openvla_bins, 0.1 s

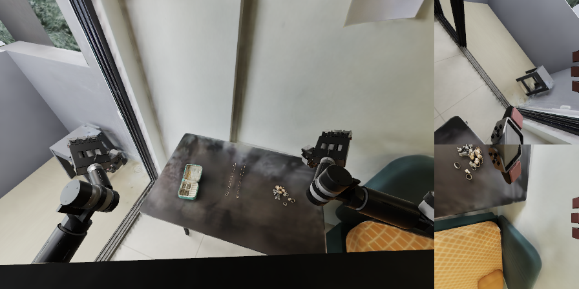R 474 70 850, -17 -14 98, 98 -10 16, 117, tips -38 84 166, 68 210 227, 65 238 202, 63 257 170. L -508 95 824, 16 -13 98, 99 5 -16, 122, tips -34 -91 164, 69 -223 214, 64 -250 188, 62 -267 155. Base. Camera 924, 1 -69 -73

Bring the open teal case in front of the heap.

124 128 127 128 127 132 255 128 128 128 128 128 128 128 128 128 128 128 128 130 129 128 126 128 125 246 128 128 128 129 127 128 130 127 128 130 127 128 128 128 128
